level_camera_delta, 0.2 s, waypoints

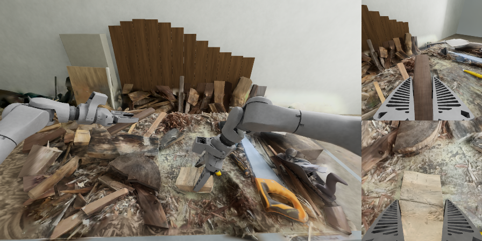R 69 566 403, -37 93 5, 13 0 99, 109. L -244 397 628, 68 45 58, 65 0 -76, 47. Base. Camera 605, 0 55 83, 100 0 0

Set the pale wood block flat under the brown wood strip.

R500500500500500500465 L500500500500500500457
